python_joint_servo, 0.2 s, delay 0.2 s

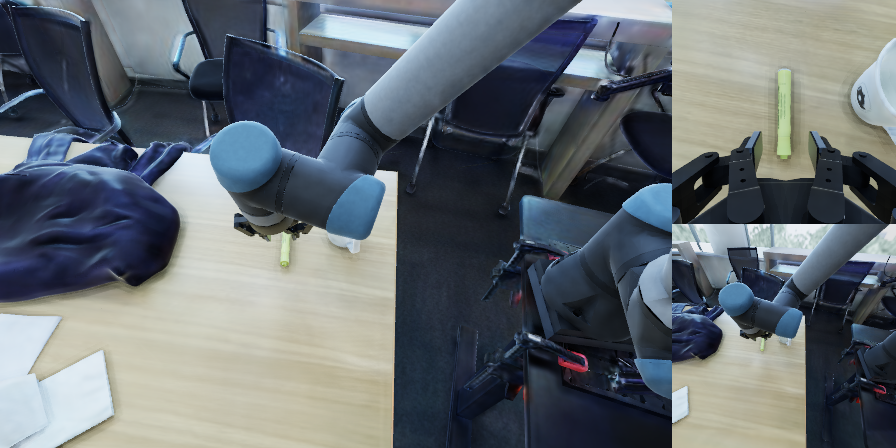R joints -189 -65 117 -151 -110 67, 551 -42 91, 7 -36 -93, -98 -21 0, 42. Camera 393 330 576, 9 -64 -76, -99 -15 1
arm.servo_j([-3.306, -1.131, 2.048, -2.630, -1.924, 1.173])
arm.gripper.move(0.042)

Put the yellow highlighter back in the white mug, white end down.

arm.servo_j([-3.304, -1.052, 2.060, -2.718, -1.925, 1.177])
